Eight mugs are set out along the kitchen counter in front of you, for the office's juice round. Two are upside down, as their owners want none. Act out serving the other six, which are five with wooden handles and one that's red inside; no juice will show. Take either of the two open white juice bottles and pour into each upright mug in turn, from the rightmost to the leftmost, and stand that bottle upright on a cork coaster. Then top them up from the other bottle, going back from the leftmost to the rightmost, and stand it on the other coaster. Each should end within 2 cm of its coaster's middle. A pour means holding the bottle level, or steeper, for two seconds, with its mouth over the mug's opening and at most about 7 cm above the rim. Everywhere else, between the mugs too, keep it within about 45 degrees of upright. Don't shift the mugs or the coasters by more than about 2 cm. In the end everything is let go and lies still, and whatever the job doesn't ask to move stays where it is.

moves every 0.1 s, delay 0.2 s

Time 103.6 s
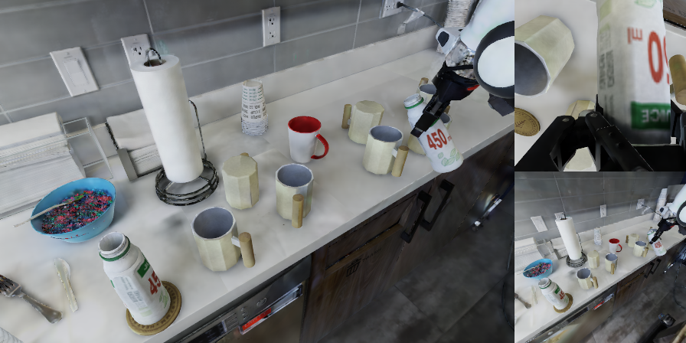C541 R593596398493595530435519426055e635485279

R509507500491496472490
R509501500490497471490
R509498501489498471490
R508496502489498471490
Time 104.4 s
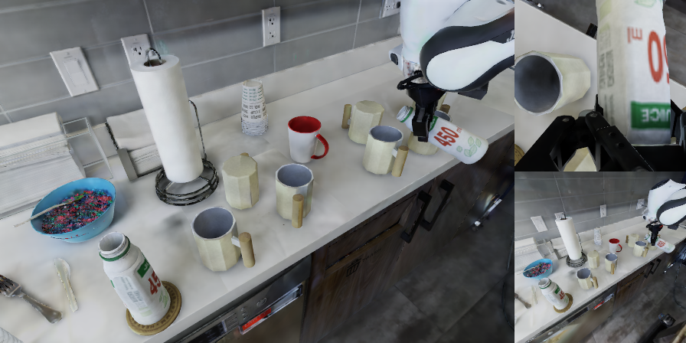C541 R598598397535593515450531419055e625486290

R500490504489498470490
R500490505490499473490
R500490505491499476490
R501493506493499484490
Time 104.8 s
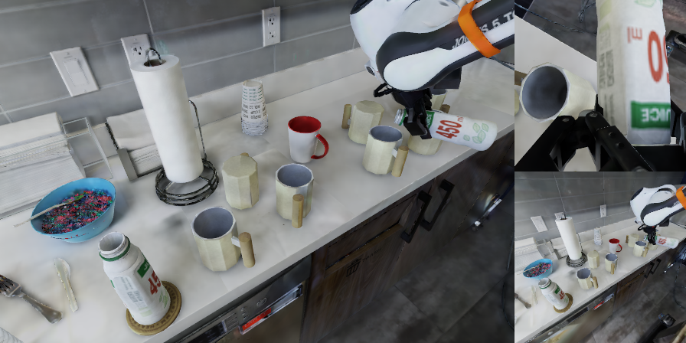C541 R598595396561579504461535415055e615491301

R501495505496499490490
R502496504497498494490
R504495502498498495490
R504495500498498496490
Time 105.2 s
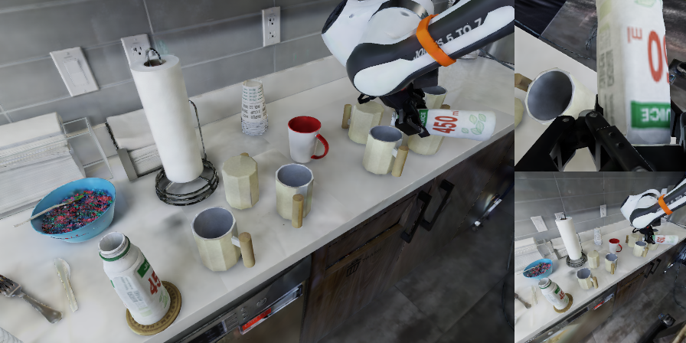C541 R598594397571570499465535413055e609495307

R504496499498497496490
R502497499498497497490
R501499499498498498490
hold
